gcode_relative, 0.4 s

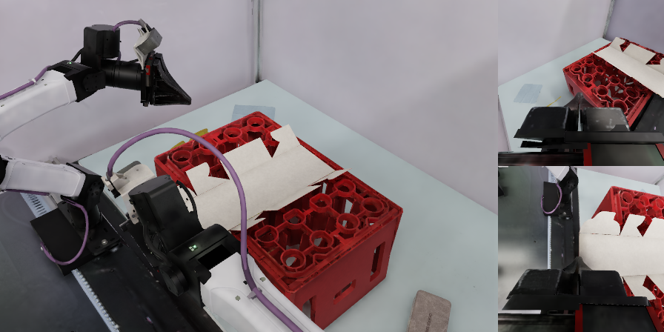R 28 -19 232, 16 83 -53, 98 -5 21, 1. L 263 249 287, 75 -65 -14, -65 -76 0, 0. Camera -179 -491 817, 49 58 -65, 77 -64 1

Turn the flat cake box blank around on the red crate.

T1 G91 G1 X0.3 Y-0.2 Z0.2 A0.0 B0.1 C-0.2 S0.0
